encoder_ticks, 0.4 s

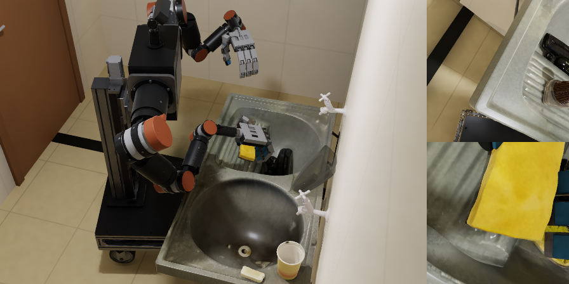R joints 121 -101 20 82 -30 -67 -112, 462 -91 31, -35 5 -94, -89 31 35, 52, tips -99 -58 141, -111 -129 142, -81 -140 137, -53 -154 134. L joints -100 -70 -125 102 -106 -107 -118, 410 360 163, 1 -1 -100, 72 -69 1, 99, tips -103 48 144, -132 166 143, -102 181 142, -71 192 139. Torso joints 511. Base. Head 0 43. Camera 346 -1852 1720, -2 73 -69, 100 2 0
3429,895,2275,2985,1706,1282,771,52,-99,-58,141,-111,-129,142,-81,-140,137,-53,-154,134,916,1255,625,3205,836,830,702,99,-103,48,144,-132,166,143,-102,181,142,-71,192,139,511,0,0,2048,2048,2536

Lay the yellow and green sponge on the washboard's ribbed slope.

3455,900,2214,2963,1752,1311,825,51,-100,-58,141,-111,-129,142,-81,-140,137,-53,-154,133,916,1255,625,3205,836,830,702,99,-103,47,144,-132,167,143,-102,181,142,-71,192,139,511,0,0,2048,2048,2535
